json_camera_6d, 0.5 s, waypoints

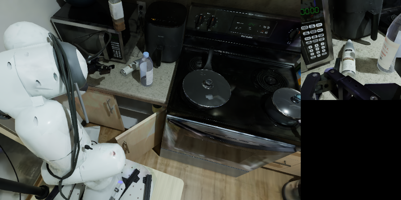R -230 -211 962, 66 -34 67, 72 56 -42, 88. Camera 892, 0 -55 -83
{"arm": {"position": [-0.230, -0.211, 0.962], "rotation": [0.233, -0.755, -0.612, 0.716, 0.560, -0.418], "gripper": 0.088}}

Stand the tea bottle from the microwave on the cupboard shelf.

{"arm": {"position": [-0.230, -0.393, 0.893], "rotation": [0.127, -0.685, -0.718, 0.805, 0.494, -0.329], "gripper": 0.088}}
